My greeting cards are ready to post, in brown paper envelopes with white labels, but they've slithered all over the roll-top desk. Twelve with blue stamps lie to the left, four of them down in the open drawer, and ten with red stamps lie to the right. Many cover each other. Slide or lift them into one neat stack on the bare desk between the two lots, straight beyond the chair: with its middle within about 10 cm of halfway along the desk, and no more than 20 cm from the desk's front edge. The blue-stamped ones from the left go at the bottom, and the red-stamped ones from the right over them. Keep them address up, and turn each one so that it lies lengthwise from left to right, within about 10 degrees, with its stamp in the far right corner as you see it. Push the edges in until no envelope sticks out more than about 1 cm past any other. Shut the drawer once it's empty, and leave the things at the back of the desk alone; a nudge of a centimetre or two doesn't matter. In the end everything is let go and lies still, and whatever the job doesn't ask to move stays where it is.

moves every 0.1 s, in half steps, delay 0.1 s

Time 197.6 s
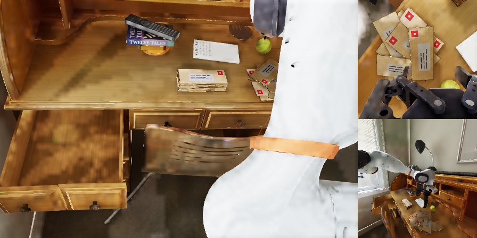C549 R602648465492599491426501567087e564554363

R513498505498496501500
R512498507498494501500
R516498506
R511498502
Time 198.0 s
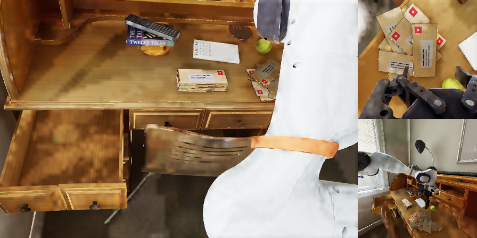C549 R605648466492599490424500565087e566557363

hold
hold
hold
hold
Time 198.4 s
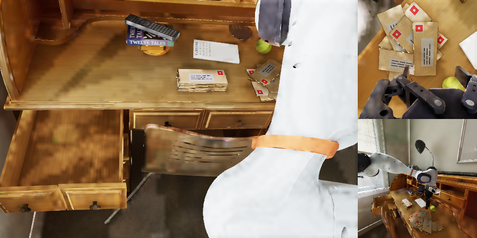C549 R606648467492599490424500565087e567558364

hold
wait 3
R494520494502498496500
R487542487504498495500
R484562484506498494500
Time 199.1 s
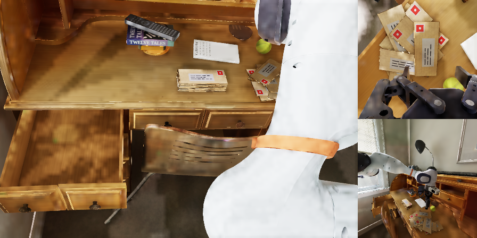C549 R605652465494599491423501564087e566556363

R489562483506498494500
R495556486507500493500
R493552490507500493500
R494546494504500495500
